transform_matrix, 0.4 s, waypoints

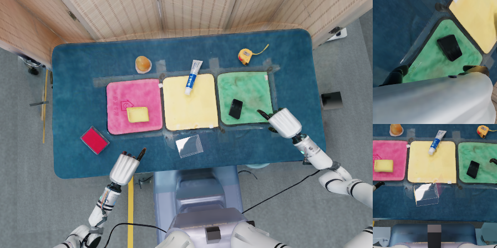R 400 -307 143, 24 34 -91, 74 54 40, 95, tips -13 72 145, -18 153 150, -26 80 94, -40 82 78, -56 83 70. L 280 261 128, 12 -36 -92, 77 -55 32, 101, tips 17 70 144, 29 160 145, 28 78 83, 42 83 73, 66 78 80. Camera 330 49 884, 11 -1 -99, -10 -99 0
right matrix: -0.630 0.740 0.236 0.400 0.767 0.543 0.342 -0.307 0.125 0.396 -0.910 0.143; gripper: 0.095; thumb: -0.013 0.072 0.145; index: -0.018 0.153 0.150; middle: -0.026 0.080 0.094; ring: -0.040 0.082 0.078; little: -0.056 0.083 0.070
left matrix: 0.623 0.773 0.121 0.280 0.752 -0.550 -0.363 0.261 -0.214 0.317 -0.924 0.128; gripper: 0.101; thumb: 0.017 0.070 0.144; index: 0.029 0.160 0.145; middle: 0.028 0.078 0.083; ring: 0.042 0.083 0.073; little: 0.066 0.078 0.080

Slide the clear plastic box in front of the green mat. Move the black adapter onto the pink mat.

right matrix: -0.791 0.580 0.195 0.439 0.605 0.789 0.107 -0.265 -0.092 0.203 -0.975 0.108; gripper: 0.086; thumb: -0.013 0.075 0.144; index: -0.019 0.149 0.150
left matrix: 0.804 0.592 -0.048 0.253 0.572 -0.794 -0.207 0.193 -0.161 0.139 -0.977 0.083
